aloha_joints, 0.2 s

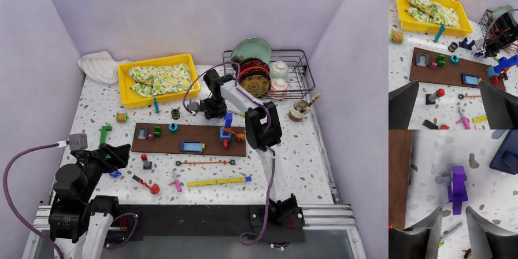R joints 26 138 117 -62 -6 -81, 451 -107 19, 7 15 -99, 95 29 11, 32. L joints -4 8 38 -41 7 -27, 169 255 257, 96 -19 -19, -8 -88 47, 85. Camera -159 8 966, 49 -1 -87, 0 -100 1
[-0.068, 0.141, 0.665, -0.715, 0.125, -0.472, 1.00, 0.446, 2.412, 2.045, -1.077, -0.104, -1.419, 0.38]

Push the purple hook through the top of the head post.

[-0.068, 0.141, 0.665, -0.715, 0.125, -0.472, 1.00, 0.458, 2.420, 2.036, -1.052, -0.087, -1.406, 0.37]
